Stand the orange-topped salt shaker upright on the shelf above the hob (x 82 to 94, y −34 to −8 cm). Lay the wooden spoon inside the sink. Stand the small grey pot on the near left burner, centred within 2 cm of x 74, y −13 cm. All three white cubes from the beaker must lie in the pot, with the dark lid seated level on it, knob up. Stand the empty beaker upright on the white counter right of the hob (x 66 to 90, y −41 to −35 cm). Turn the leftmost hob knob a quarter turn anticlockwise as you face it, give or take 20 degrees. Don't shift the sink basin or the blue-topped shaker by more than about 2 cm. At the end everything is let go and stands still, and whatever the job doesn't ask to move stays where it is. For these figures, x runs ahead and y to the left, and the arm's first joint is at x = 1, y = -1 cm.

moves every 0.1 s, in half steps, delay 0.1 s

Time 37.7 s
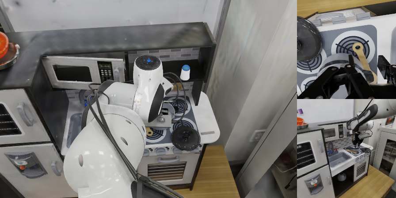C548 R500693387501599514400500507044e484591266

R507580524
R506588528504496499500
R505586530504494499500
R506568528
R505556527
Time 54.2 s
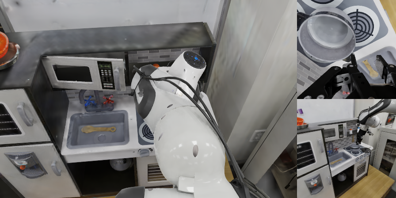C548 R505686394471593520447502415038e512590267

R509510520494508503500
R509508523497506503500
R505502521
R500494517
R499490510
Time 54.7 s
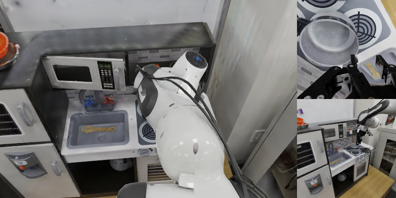C548 R506689396470594518445499417038e512592270

R497490503
R499494499
R499498496
R500500494
R500500494
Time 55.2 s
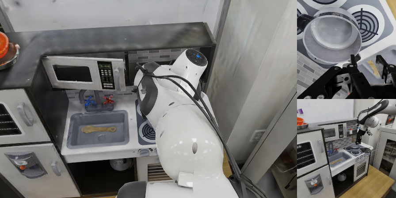C548 R506688397469593519445499417038e512593270

R500500494
R500500494
R500500494
R500500494
R500500494
R500500494
R500500494
R500498494
R500498497
R500496497
R500496497
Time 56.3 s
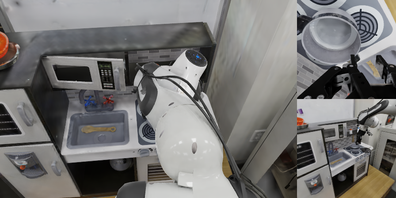C548 R506688397470593519445499417038e512593270

hold
hold
hold
hold
R501502504
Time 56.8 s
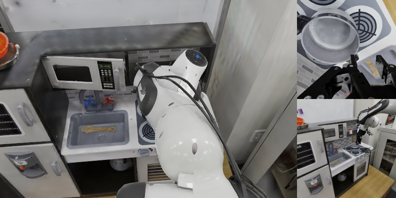C548 R506688396470593519445499417038e512592270

R501502504
R496530507
R490552510
R489556511
R489564514
R490562519
R493556518
R495546520
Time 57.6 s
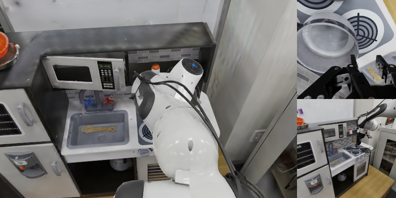C548 R504696396470594518444498417038e512594272

R495540517
R495534517
R495532517
R496530516
R496530516
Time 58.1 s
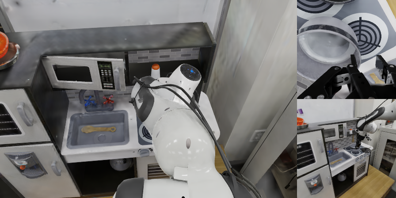C548 R504702396470594518444498417038e512597274

R495530514
R493526516
R493522516
R493516516
R495512514
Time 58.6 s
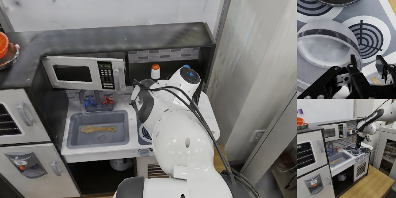C548 R504705396470594518444498417038e512598275

R495510514
R495510514
R495510514
R497508511501500501462
R500502511501500501462
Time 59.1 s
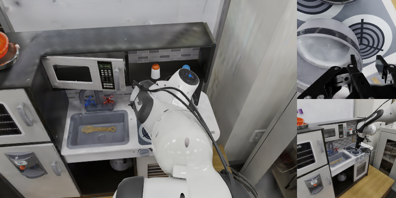C548 R503706397470594519444499417034e512598275

R502498510501500501466
R504496507501500501476
R503496503501500501485
R501498499500500500495
R501498499500500500495
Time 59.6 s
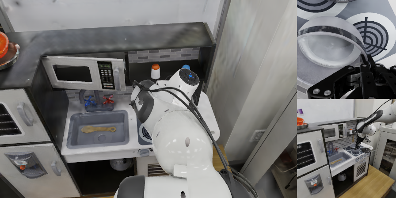C548 R504706398470593520444500417005e512599276

R499500499500500500495
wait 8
R500478497
R500456497
R487452473
R474452447497496500495
R464466426
R463478414496496499495
